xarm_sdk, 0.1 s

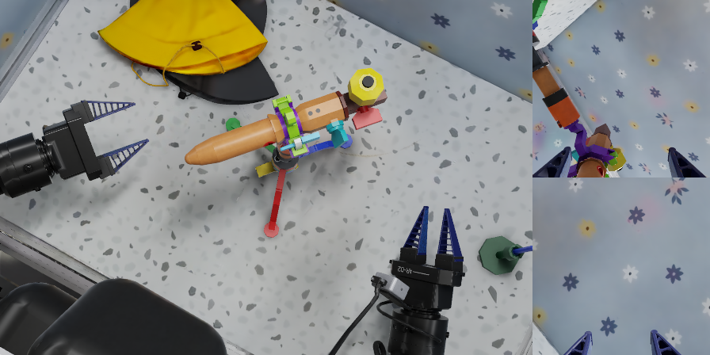R 449 -266 228, 89 40 19, 13 -65 75, 39. L 346 231 214, 79 -57 -20, 59 66 46, 63. Camera 191 -101 1317, 16 9 -98, 48 -87 0
right.set_servo_cartesian([448.8, -266.5, 228.3, 75.4, -39.5, 123.7])
right.set_gripper_position(318)
left.set_servo_cartesian([346.1, 231.1, 214.0, 113.5, 59.7, 74.8])
left.set_gripper_position(517)

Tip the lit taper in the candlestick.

right.set_servo_cartesian([445.1, -287.3, 212.6, 74.3, -44.7, 121.7])
right.set_gripper_position(321)
left.set_servo_cartesian([358.8, 252.1, 198.0, 114.3, 53.7, 76.6])
left.set_gripper_position(508)
